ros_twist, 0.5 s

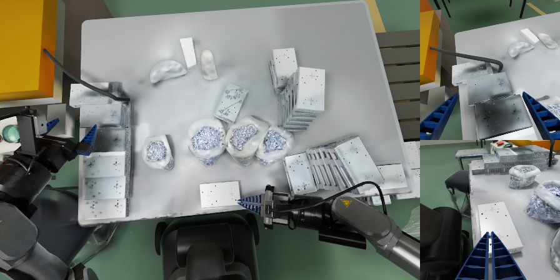R 181 -123 78, 15 87 -47, 98 -17 0, 4. L 439 324 206, 78 -19 -59, -25 -97 -2, 101. Camera 267 -23 754, 18 -3 -98, -9 -100 1

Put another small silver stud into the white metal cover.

right_twist: {linear: {x: -0.004, y: -0.001, z: -0.034}, angular: {x: 0.00, y: 0.00, z: -0.05}}
right_gripper: {position: 0.000}
left_twist: {linear: {x: 0.000, y: 0.000, z: 0.000}, angular: {x: 0.00, y: 0.00, z: 0.00}}
left_gripper: {position: 0.101}
